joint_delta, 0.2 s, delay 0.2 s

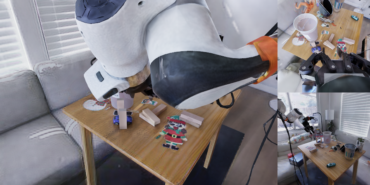R joints 36 16 0 -89 -38 92 -67, 579 214 150, 22 -60 -77, -94 -34 0, 51. Camera 332 591 434, 48 -70 -52, -82 -57 1

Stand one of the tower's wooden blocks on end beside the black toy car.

R439468477513689453634499
